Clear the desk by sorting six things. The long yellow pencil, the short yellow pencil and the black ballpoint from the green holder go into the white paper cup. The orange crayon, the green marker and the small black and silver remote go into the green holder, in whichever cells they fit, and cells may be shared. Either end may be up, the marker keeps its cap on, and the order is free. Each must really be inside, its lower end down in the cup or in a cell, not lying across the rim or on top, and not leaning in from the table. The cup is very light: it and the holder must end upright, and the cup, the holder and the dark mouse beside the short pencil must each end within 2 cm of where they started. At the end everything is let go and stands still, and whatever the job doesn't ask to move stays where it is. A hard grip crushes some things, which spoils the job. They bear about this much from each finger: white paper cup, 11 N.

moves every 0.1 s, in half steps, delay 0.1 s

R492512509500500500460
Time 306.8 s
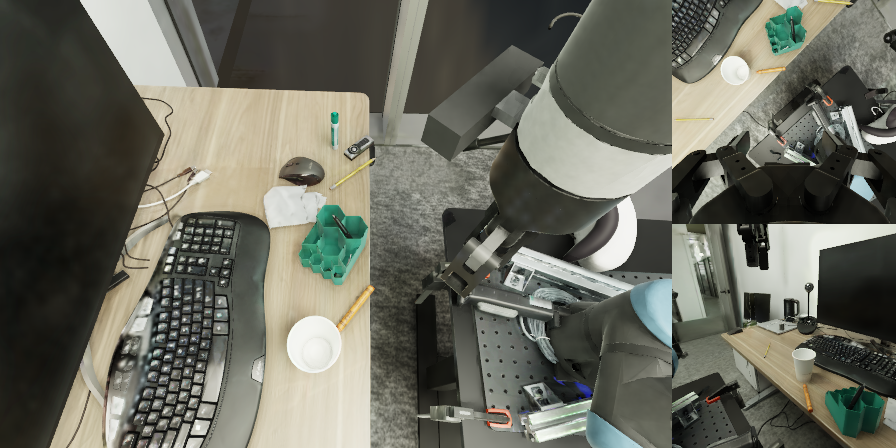C562 R537583286502600500572498569085

R486524520500500500460
R470552542500500500460
R461572555499500498470
R448596572497492497485
R444604578495484494495
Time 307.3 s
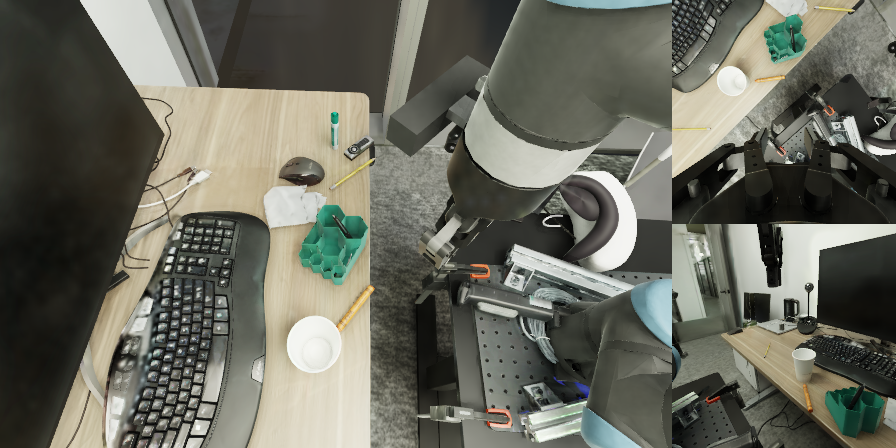C562 R531592294502600501572498569042

R441610581493470492500
R441610581491464492500
R442610582489460491500
R440608584491460489500
R440606584494464490500
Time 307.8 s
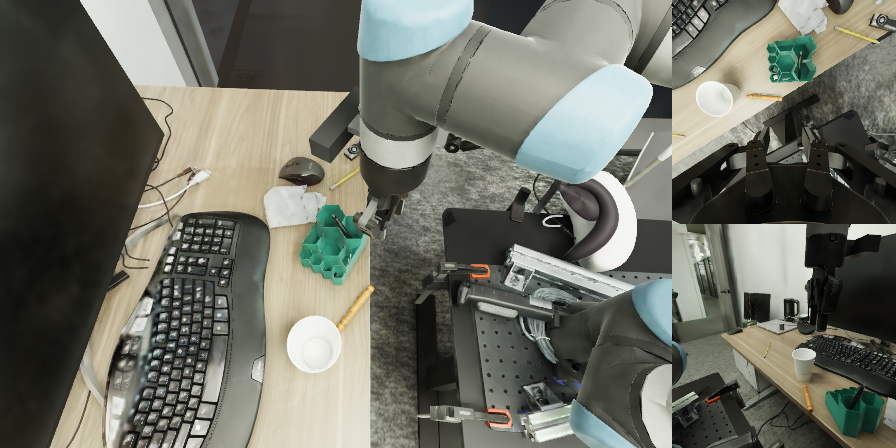C562 R517615313507600496553499585040

R439604585495470491500
R445596580496482493500
R448590574497492497500
R465568551
R478552535
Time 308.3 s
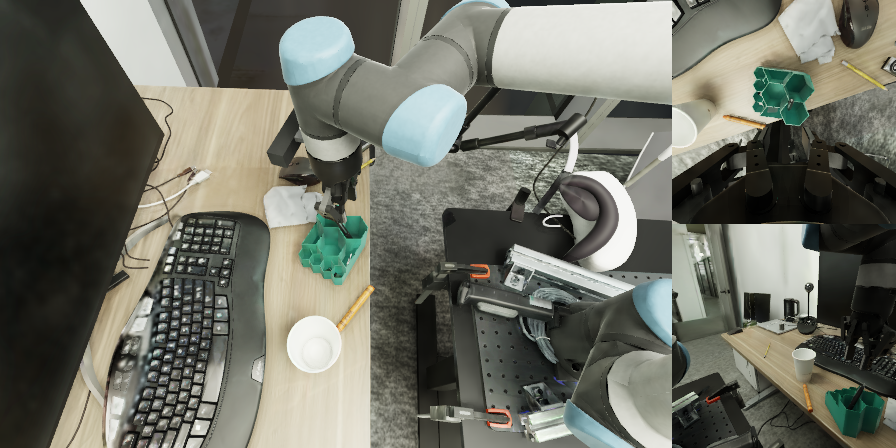C562 R504636330513599495538500593040

R492524512
R497512505
hold
hold
R498520501499502498500
R497540503499504498500
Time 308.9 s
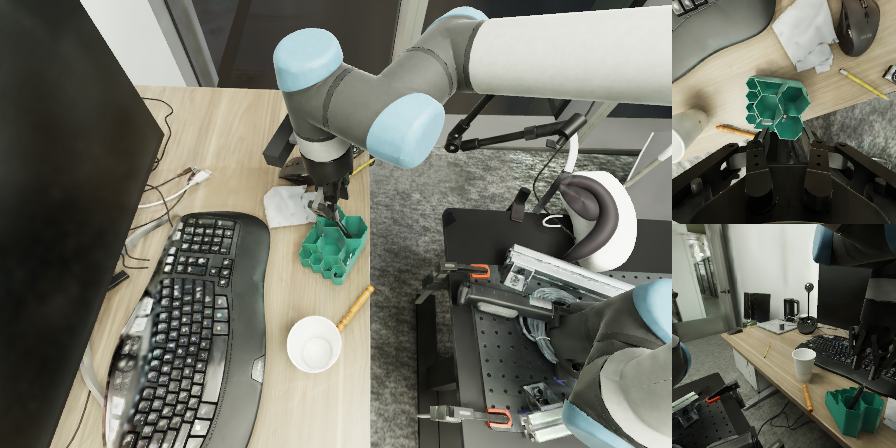C562 R502641333512599495538500592040

R498564501499506498500
R502576499500506500500
R503562497
R503542497
R503516497499500498460
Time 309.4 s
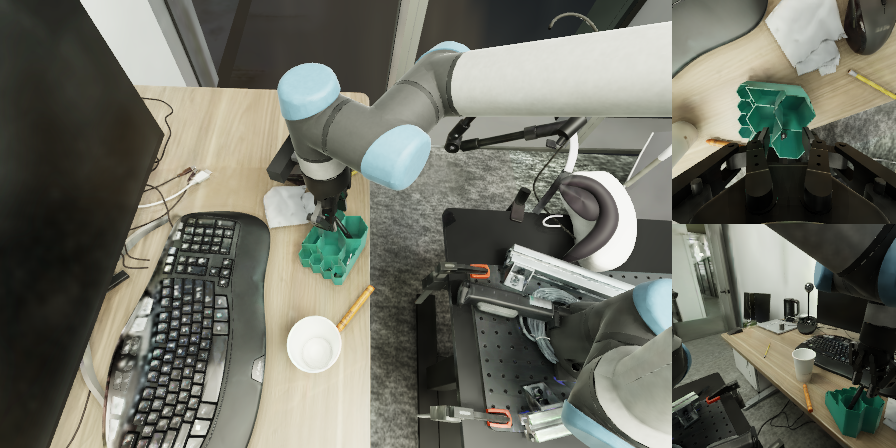C562 R501653334512599494541500591040

R503510497499500498460
R503504497499500498461
R503504497499500498475
R503504497499500498490
R503504497500500500492
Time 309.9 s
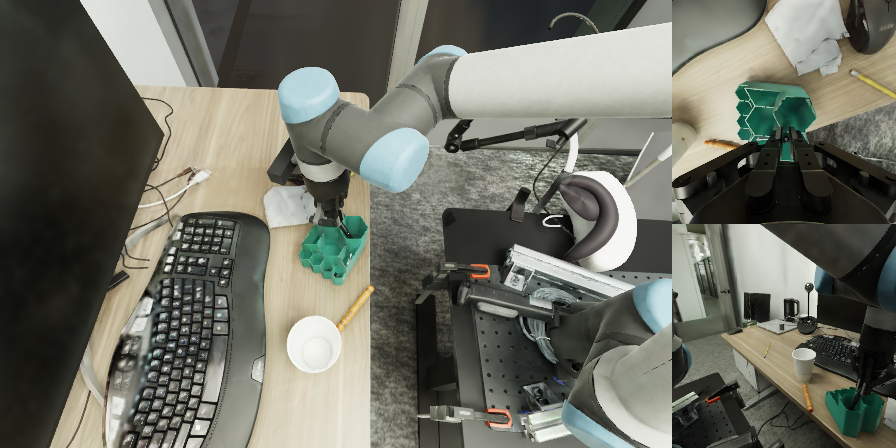C562 R501654334513599494541500591008

R503504497500500500492
R503504497500500500492
R503504497
R503504497
R503502497
R503504497
R503504497
R503502497
R503502497
R499486498
R496470501
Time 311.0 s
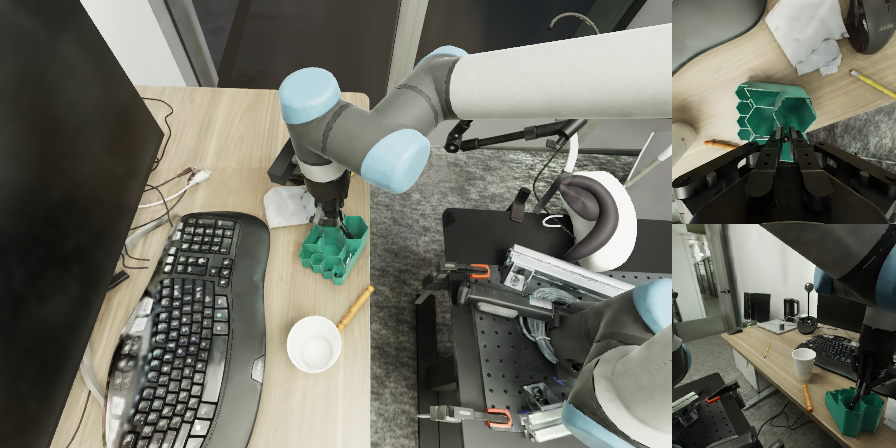C562 R501654334512599494541500591008

R486432505
R480406507
R476390505
R476396503
R469410471501496502492
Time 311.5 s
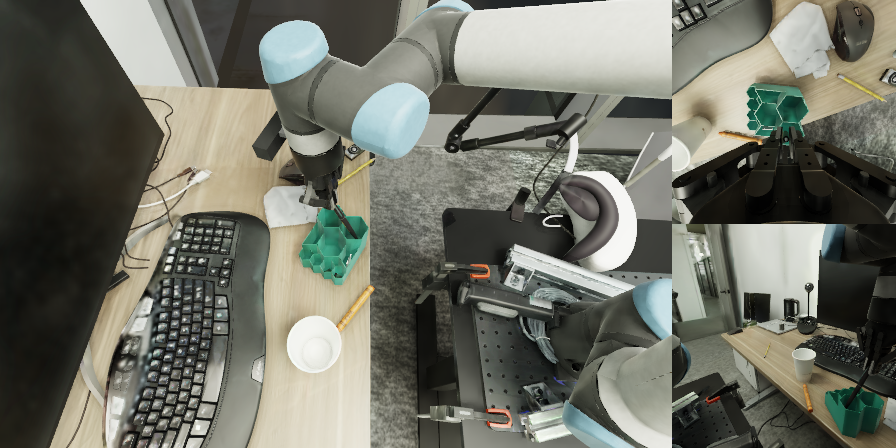C562 R498638335513599494541500591008

R462422441503494503492
R454440402504486507492
R451450386504482510492
R452464372503476513492
R452472369503476513492
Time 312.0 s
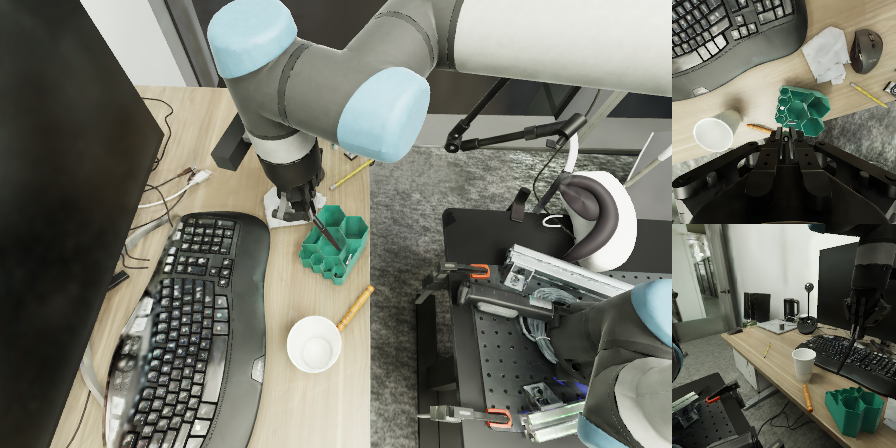C562 R489624318509600497533500594008

R454480368503476513492
R454484365502478511492
R459492374501486507492
R463498381501492504492
R473508415
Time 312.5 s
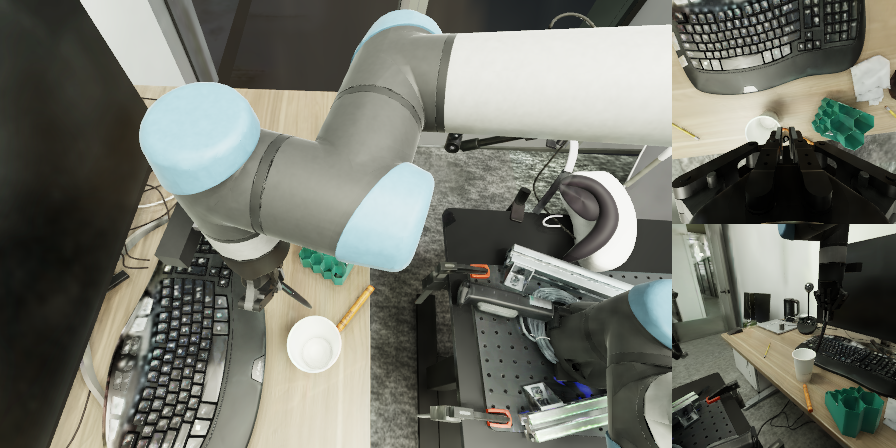C562 R479621289502600499517500598008

R480512441
R490508477
R495502488
hold
hold
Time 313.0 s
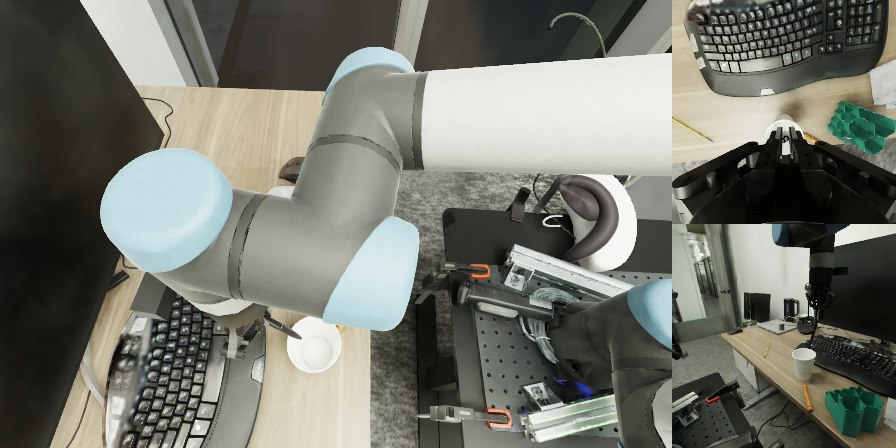C562 R476622280502600500517500599008

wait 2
R506516498
R510532496
R520558496
R524570495
R532584494
R530584495
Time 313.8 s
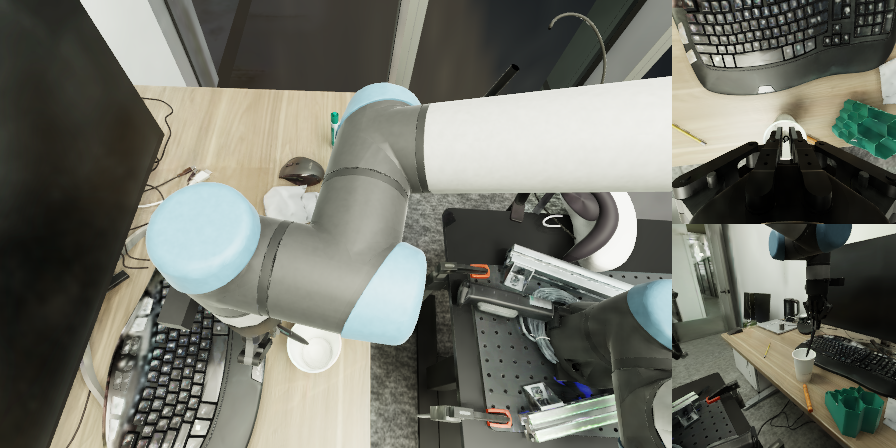C562 R479632279501600500517500599008

R530582495
R529580496
R523562496
R517546498
R510522499499500498518
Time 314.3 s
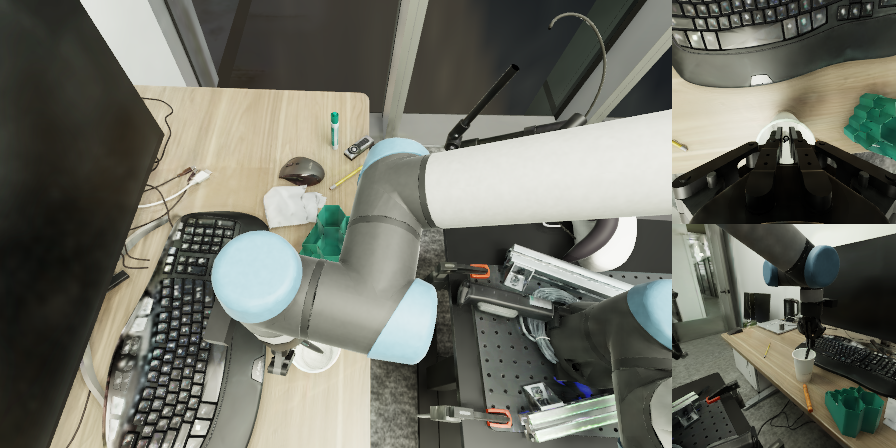C562 R484648278501600500517500599008

R507512499499500498518
R503504500499500498518
R503504500500498500509
R503504500
hold
